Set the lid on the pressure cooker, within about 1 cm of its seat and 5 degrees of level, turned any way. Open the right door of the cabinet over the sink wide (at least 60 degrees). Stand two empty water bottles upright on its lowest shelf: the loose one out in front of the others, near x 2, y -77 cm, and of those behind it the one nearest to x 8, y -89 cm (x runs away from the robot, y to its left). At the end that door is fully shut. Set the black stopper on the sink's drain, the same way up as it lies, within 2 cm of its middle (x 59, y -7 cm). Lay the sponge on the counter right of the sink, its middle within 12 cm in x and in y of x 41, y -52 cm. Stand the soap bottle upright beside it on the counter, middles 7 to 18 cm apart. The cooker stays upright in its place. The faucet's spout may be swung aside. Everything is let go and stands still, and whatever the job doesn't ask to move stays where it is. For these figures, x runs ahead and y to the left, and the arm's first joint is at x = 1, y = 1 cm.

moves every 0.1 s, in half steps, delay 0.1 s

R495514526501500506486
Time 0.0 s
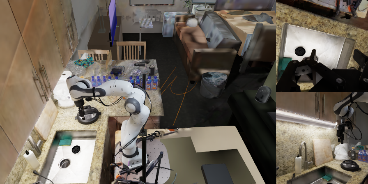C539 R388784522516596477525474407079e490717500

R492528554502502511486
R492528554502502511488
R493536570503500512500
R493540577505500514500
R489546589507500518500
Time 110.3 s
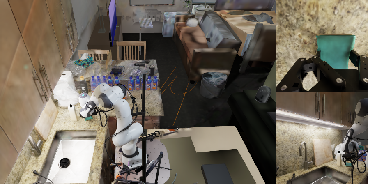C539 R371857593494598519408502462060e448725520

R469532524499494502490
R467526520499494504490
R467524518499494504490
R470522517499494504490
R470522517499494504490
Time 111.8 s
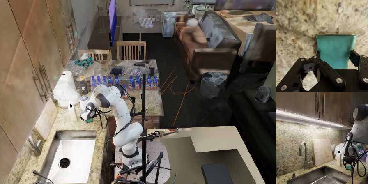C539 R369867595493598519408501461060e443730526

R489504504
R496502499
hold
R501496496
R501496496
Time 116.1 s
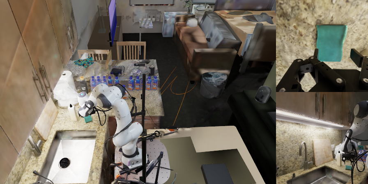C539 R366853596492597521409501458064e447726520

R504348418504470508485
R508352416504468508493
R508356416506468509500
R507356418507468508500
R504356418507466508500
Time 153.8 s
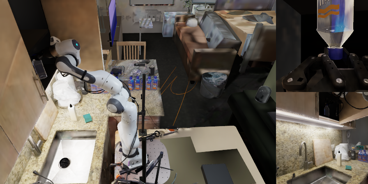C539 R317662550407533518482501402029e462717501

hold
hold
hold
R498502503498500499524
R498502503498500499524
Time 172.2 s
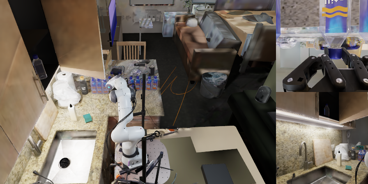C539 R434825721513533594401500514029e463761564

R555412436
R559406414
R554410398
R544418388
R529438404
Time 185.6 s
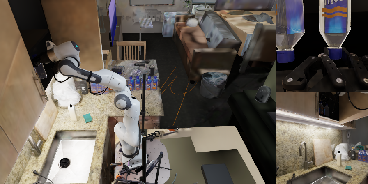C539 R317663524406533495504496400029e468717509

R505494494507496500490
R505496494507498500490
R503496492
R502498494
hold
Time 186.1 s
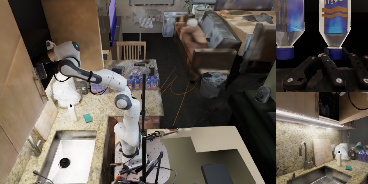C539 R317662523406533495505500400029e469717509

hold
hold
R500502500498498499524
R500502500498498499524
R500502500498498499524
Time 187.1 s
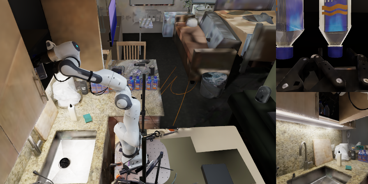C539 R317662523406533495506500400053e469718510

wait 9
R529500502
R559500504
R565500504
R584500505
R595504503
R603508502494502498500
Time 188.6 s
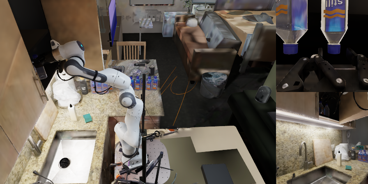C539 R325661524405532494507502400053e476718513

R586510499495502496500
R589510501495504496500
R591510505497506498500
R598510506497508498500
R584512505497506498500
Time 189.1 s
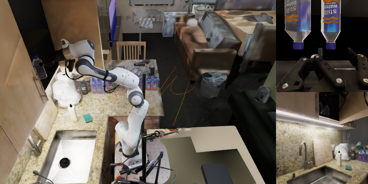C539 R341660525405531494507502400053e490721518

R587508507496508499460
R589506511496510499460
R596504515496512499460
R579506511497510498460
R582504514497512500466
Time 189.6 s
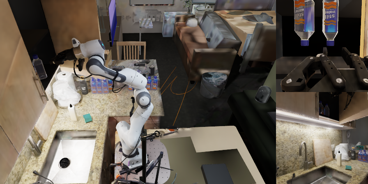C539 R356658527404529495506502400030e502725520

R584502515497512500474
R591500518497514500483
R578502513496514499491e556520475
R580500513497514500500e558520473
R582500514497514500500
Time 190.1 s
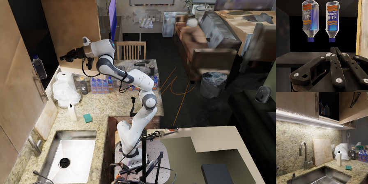C539 R371656531404526498502502400001e512730520

R589498514497514500500
R574502511496512499500
R578500513494512501500
R580500513496514502500
R588498516496514502500
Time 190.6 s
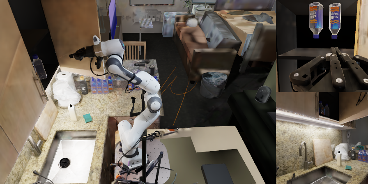C539 R386653534403523502499502400001e520734519

R574500511497514500500
R577500510496514499500
R579498511496514499500
R586496515497516500500
R572496511497516500500
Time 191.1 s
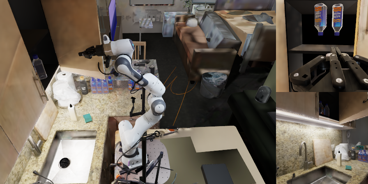C539 R401651538402521505495502400001e527740517

R576494512497516500500
R579494511497514500500
R586492515496516502500
R572492511497514500500e524512465
R575488516497514500500
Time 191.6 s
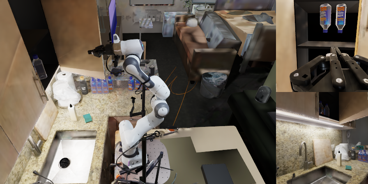C539 R415650541402517509491502400001e533744516

R577484520497514500500
R582480524497514500500
R567482518498512499500
R565478526500510500500
R562476537501508498500
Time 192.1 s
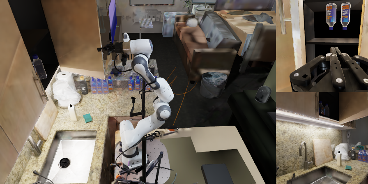C539 R430648546402515514486499401001e537748514

R566472549501510498500
R551476546501508498500
R541472556501508498500
R529470564500506497500
R525464576
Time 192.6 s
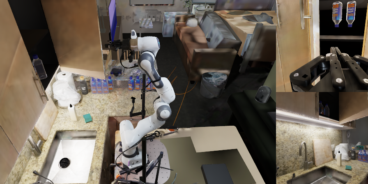C539 R441645555402513516483499401001e537749514

R513464562
R504458565502502497500
R496454569
R493452580502502497500
R492456564
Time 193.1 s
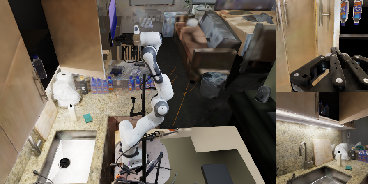C539 R444642570402512515484499401001e532746520

R466456549501498496500
R442458534501496496500
R423458530501494496500
R410462507502494497500
R405466487502494497500
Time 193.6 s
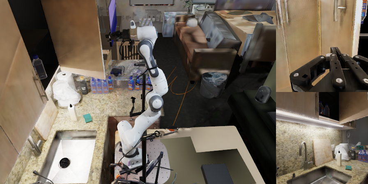C539 R436640581401513511489499401001e522740527

R407470471501494498500
R438468473
R452468454
R462472434
R465474416500502503500
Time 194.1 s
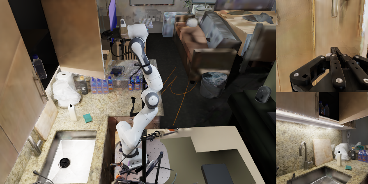C539 R422638577401515505495500400001e516737529

R460480400
R459484392e528488443
R459488392496504502500e527488440
R455492396494506501500
R451494401494506501500
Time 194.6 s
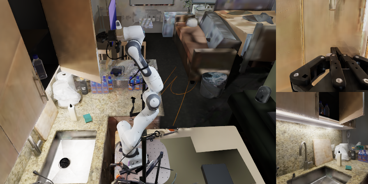C539 R415636562401514503497502400001e518736525

R448494406494506501500
R441494406494504501500
R437494408494504501500
R434494411493504502500
R429494415493504502500
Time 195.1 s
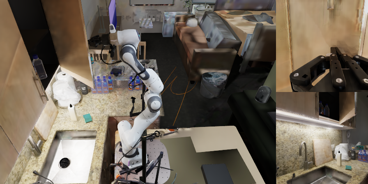C539 R406636546401515502498503400001e519735521

R424494418493504500500
R423494423493504500500
R418494426493504500500
R415492429494506501500
R413492433494506501500
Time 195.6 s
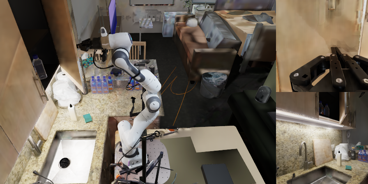C539 R394636532401515501500502400001e517732518

R411492436493506502500
R406494439493504502500
R406494445493504502500
R401494449493504500500
R399494452493504500500
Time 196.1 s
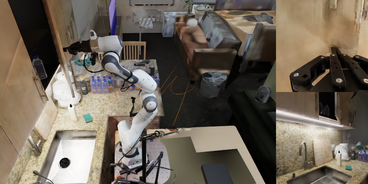C539 R380636522401514500500503400001e511727514

R398492453493504500500
R394486458493502502500
R392484461493502502500
R391482466493502502500
R395482474493502502500
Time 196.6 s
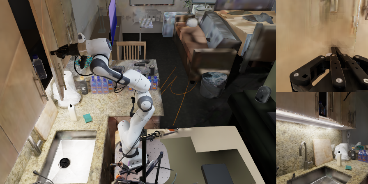C539 R364638514401515500501503400001e502722511

R403480480493502502500
R422480487492502504500
R433480490492502504500
R443482492493500502500
R451482496493500502500
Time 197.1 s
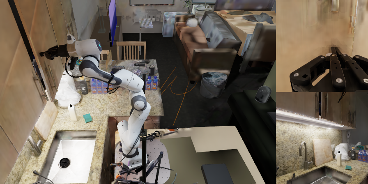C539 R351638511401515499501503400001e492719508

R454484495493500502500
R458484496
R464486495
R465486496
R465486496
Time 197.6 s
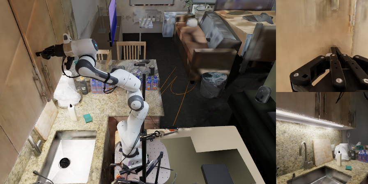C539 R346637510401516499502501400001e488718507

R464486498
R464488498
R468488499
R474488498
R478488499
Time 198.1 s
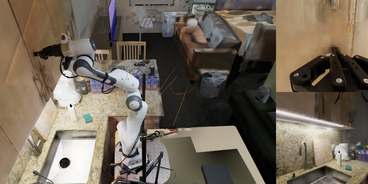C539 R343637510401516499501500400001e485717507

R481488498
R483490500
R483492500
R486494499
R487498500
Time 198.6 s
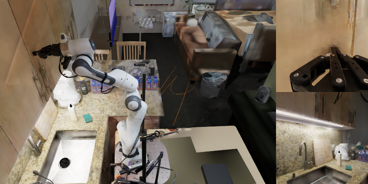C539 R342636510401514498502499400001e484717506

R487502500
R487504500
R487506500
R487506500
R516514502501502498540
R544522505501502498540
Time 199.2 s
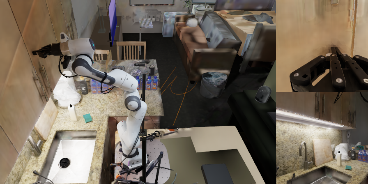C539 R342635510401514498502499400002e484717506

R549524504501502498540
R578530509501502498540
R598536509501502498540
R608540506501502498540
R605544503500502497540
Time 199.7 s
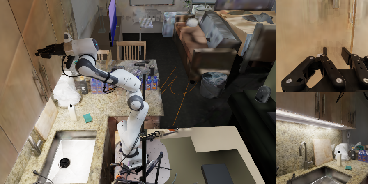C539 R348636512401513498502500400038e489718507

R582542497500502497538
R571542495500502497530
R560540493500504497522
R555538494500504497515
R554534495500504497507
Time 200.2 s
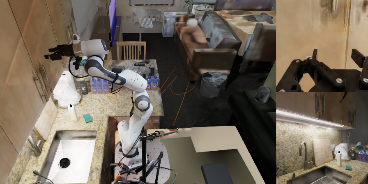C539 R359638513401513497503500400076e499721510

R551532496
R548530496500506497500
R546530495500506497500
R546528495500506497500
R542528494498506496500
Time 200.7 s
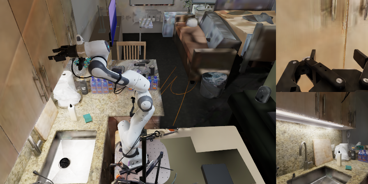C539 R363640513401513497503500400080e503723511

R538526493498506496500
R532526494498506496500
R528524493500506497500
R528524493500506497500
R525522494
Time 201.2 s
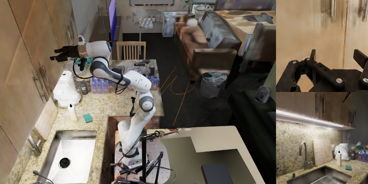C539 R365641513401513497503500400080e506724512

R518516496
R510512500
R502506501
R497502500
R494498501
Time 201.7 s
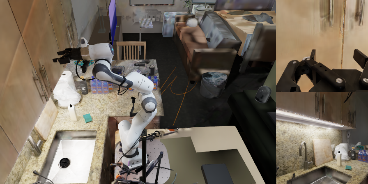C539 R369643512401514499501500400080e510726511

R494496501
R496496502
R496496502
R496496502
R496496502
R496496502
R497494500
R499494502
R499494502
R499496502
hold
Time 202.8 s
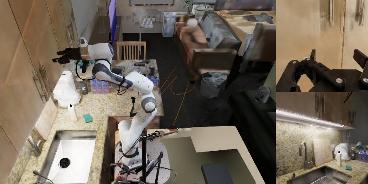C539 R368643512401514499501500400080e509725511

hold
hold
hold
hold
hold
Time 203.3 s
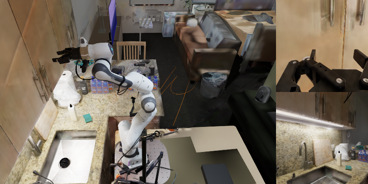C539 R368643513401514500500500400080e509725511

done
